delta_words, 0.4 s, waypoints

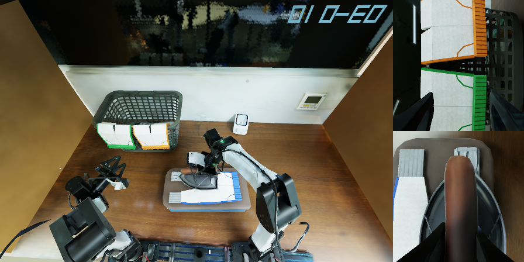R -3 711 359, -51 86 -2, 1 2 100, 29. L -354 661 382, 47 3 88, 1 100 -4, 58. Camera 862, -1 76 65, 100 2 0

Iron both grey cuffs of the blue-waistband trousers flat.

R left 46 down 10 away 9 tipright 2 close 29 L right 0 tipaway 0 close 1
